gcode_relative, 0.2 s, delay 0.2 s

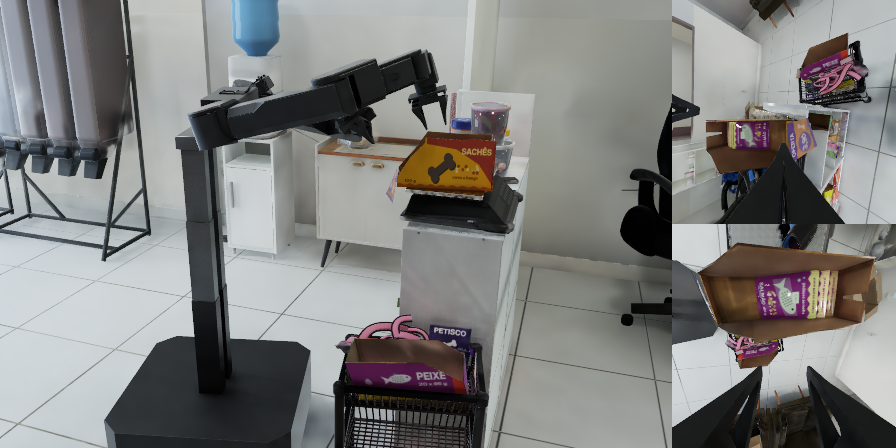R 708 -105 302, 31 3 -95, 94 -13 30, 51. L 529 -34 233, 56 -51 -65, -71 10 -69, 0. Base. Camera 599 -1913 659, -9 94 -34, 100 9 0

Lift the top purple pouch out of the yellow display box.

T1 G91 G1 X0.0 Y0.0 Z0.0 A0.0 B0.0 C0.0 S50.3
M100 (base) 10.5 -0.1 0.4
